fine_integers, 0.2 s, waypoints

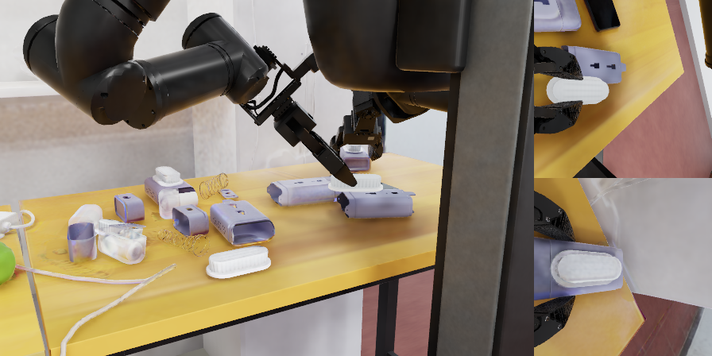R 515 -335 16, 61 -37 -70, -52 -86 0, 74. L 169 -54 82, -33 -63 -71, -88 48 -1, 28. Camera -528 491 309, 85 -46 -25, -48 -88 0
51540,-33474,1624,26211,-7293,11005,7433,16854,-5369,8232,12309,-20830,5293,2765

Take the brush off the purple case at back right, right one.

51550,-33464,1625,26218,-7292,10996,5342,13880,-1623,4760,10381,-21685,4190,1344
